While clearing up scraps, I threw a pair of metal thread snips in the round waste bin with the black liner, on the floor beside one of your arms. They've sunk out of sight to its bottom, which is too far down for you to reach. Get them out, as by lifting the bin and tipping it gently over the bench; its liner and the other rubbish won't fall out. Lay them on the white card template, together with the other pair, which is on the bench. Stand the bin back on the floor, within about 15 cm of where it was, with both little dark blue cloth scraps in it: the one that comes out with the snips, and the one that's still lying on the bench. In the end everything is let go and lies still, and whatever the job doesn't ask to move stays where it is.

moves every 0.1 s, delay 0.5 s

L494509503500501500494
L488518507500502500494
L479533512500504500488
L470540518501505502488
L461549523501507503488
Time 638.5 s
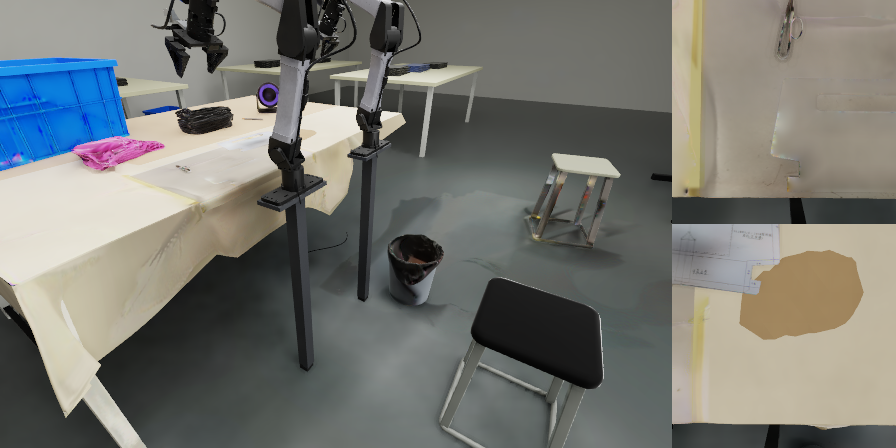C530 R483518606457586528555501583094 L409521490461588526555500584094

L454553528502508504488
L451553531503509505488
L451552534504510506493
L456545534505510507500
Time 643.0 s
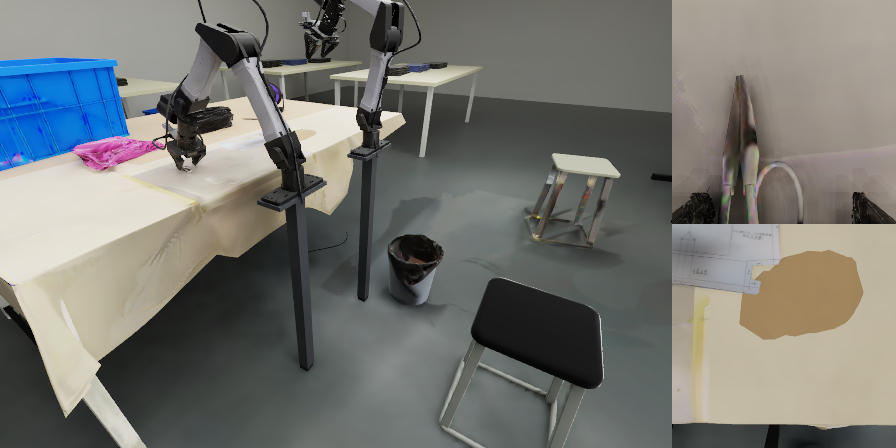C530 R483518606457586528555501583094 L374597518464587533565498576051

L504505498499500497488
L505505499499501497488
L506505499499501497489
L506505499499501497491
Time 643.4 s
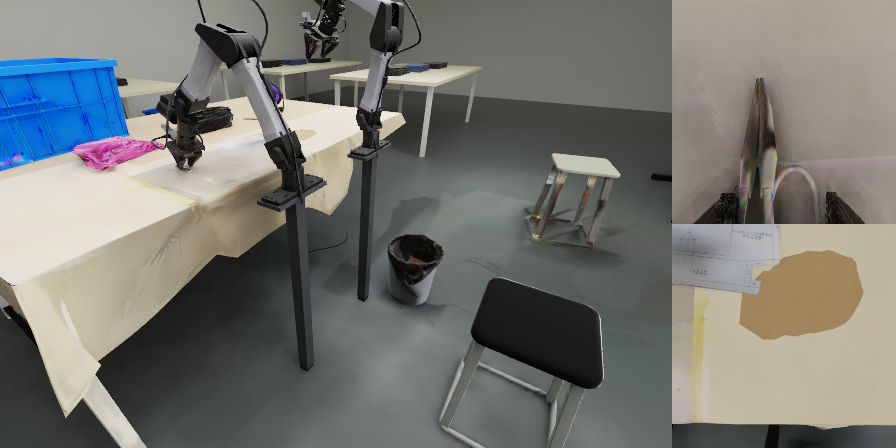C530 R483518606457586528555501583094 L373597517462587530562500578032

L507505499500501497493
L507505500500501497494
L507505500500501497495
R508506509499505499486 L508496498500501497495
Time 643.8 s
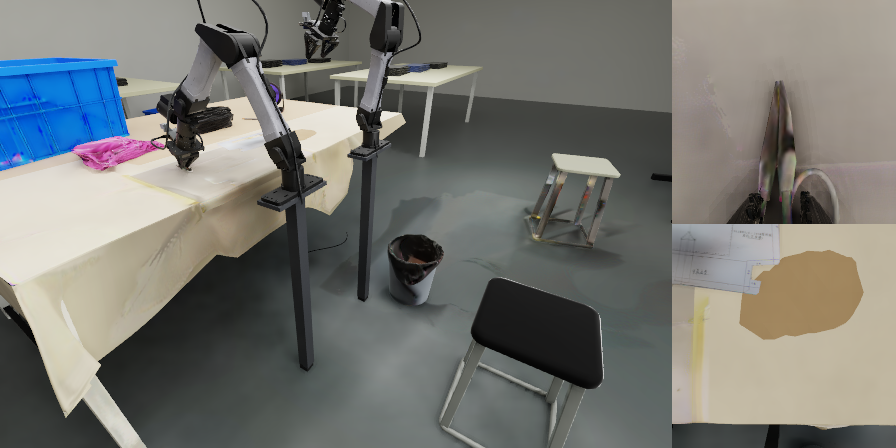C530 R483518606457586528555501583094 L372597517460587529561501579014

R516512519498510498486 L509487497500501497504
R530521532496518496493 L512472502500502497500
R539525540496523496500 L515458507500502497500
R549530544495528496500 L513457533500503498500
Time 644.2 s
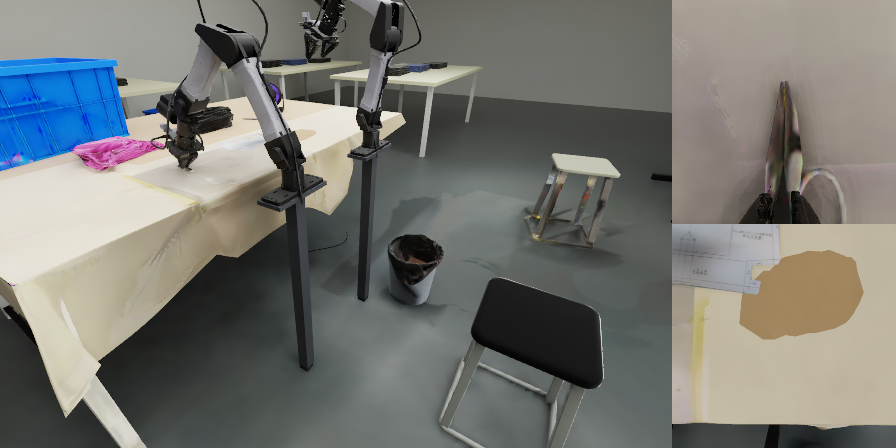C530 R483518606457586528555501583094 L372597516460587529561501579010

R556533546495530495500 L506456559501503501500
R562533542494532496500 L500457580503503506500
R565533538494532496500 L498467584503501507500
R569533530494532497500 L504477576501498506500
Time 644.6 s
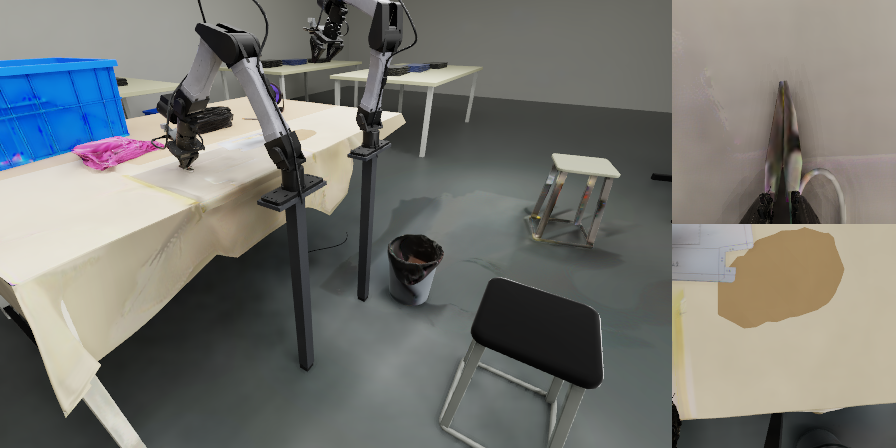C530 R489522610463588528563502578081 L373597516462588529561501579010

R572533525493532497500 L506478572501496506500
R574533517493532497500 L508473571502496507500
R575532511493532498500 L511469573503496508500
R576533501492532498500 L517469572504496509500
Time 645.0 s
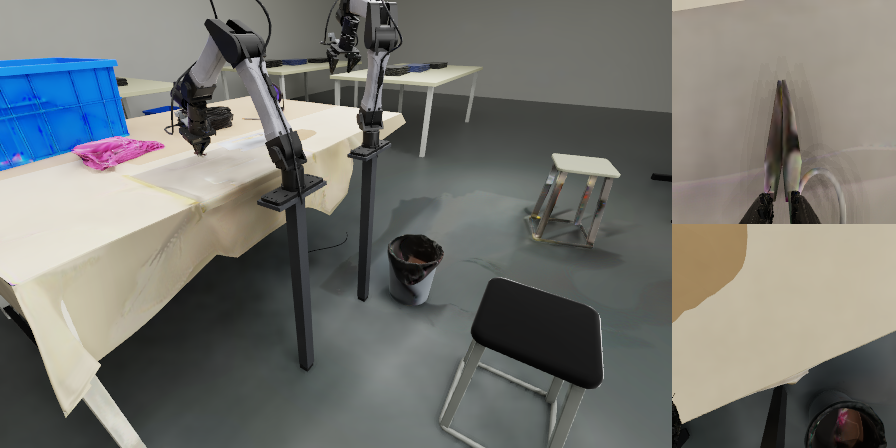C530 R508533623478593530585503553081 L381591532472591531568496573010

R576532496492532499500 L521471570504496508500
R575533487491531500500 L526472565504496508500
R574533481491531500500 L528472563504496508500
R571534473491531501500 L524476552504495508500
